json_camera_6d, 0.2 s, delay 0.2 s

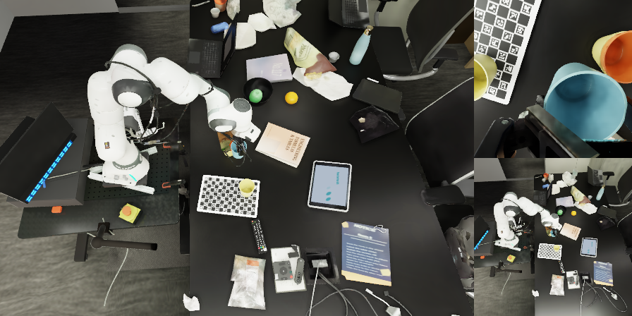R 9 -51 1497, -3 45 89, -23 -87 44, 78. Camera 1495, 0 -46 -89
{"arm": {"position": [0.009, -0.051, 1.497], "rotation": [-0.974, 0.189, -0.126, -0.225, -0.871, 0.436], "gripper": 0.078}}

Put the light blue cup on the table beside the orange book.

{"arm": {"position": [0.040, -0.006, 1.550], "rotation": [-0.974, 0.197, -0.111, -0.226, -0.867, 0.444], "gripper": 0.038}}
